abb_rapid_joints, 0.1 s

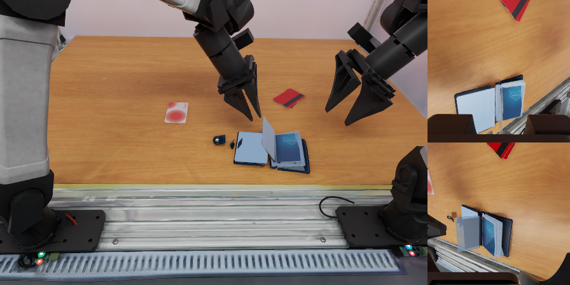R joints -7 82 55 -65 -32 -1, 188 -239 112, 5 52 -85, -10 -84 -53, 55. L joints -46 116 86 -38 29 -41, 218 -73 87, -12 -57 -81, -14 -80 58, 18. Camera -196 31 425, 70 -3 -71, -3 -100 2
T_ROB_R: MoveAbsJ [-7.0,81.5,54.9,-64.6,-31.7,-1.1], vmax, fine, tool0;
T_ROB_R: g_MoveTo 55.3;
T_ROB_L: MoveAbsJ [-45.8,115.7,85.6,-38.1,29.3,-41.4], vmax, fine, tool0;
T_ROB_L: g_MoveTo 17.6;

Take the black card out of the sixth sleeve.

T_ROB_R: g_MoveTo 56.7;
T_ROB_L: MoveAbsJ [-47.0,117.2,87.2,-38.0,27.0,-43.6], vmax, fine, tool0;
T_ROB_L: g_MoveTo 18.0;
